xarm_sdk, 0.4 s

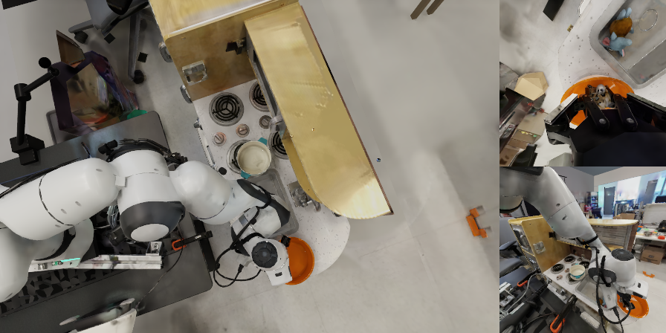R 585 -260 98, 18 -14 -97, 70 71 2, 39. Camera 511 -135 1370, 5 16 -99, 96 -30 0
arm.set_servo_cartesian([584.5, -260.4, 98.1, 178.5, 12.9, 135.0])
arm.set_gripper_position(377)

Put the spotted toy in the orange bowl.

arm.set_servo_cartesian([589.2, -262.8, 94.8, 177.5, 13.0, 134.3])
arm.set_gripper_position(564)
